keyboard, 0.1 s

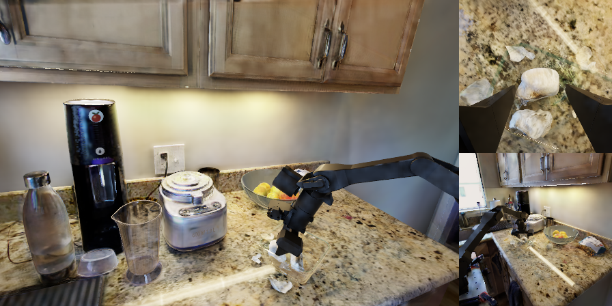R 172 449 546, -32 94 12, 34 0 94, 67. Camera 502, 2 31 95, 100 -5 0

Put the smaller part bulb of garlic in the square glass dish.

> r6
